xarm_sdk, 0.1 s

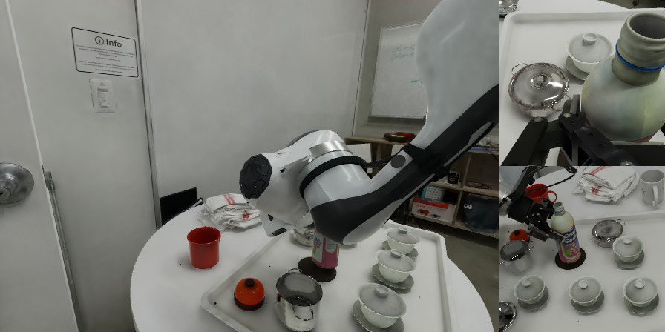R 619 50 137, -7 -83 -55, -100 5 5, 67. Camera 425 611 435, 61 -75 -26, -77 -64 2
arm.set_servo_cartesian([619.1, 50.0, 137.4, 174.9, -56.7, -88.4])
arm.set_gripper_position(664)

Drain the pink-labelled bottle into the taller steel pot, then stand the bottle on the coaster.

arm.set_servo_cartesian([631.9, 58.9, 114.4, 177.5, -58.3, -88.0])
arm.set_gripper_position(272)
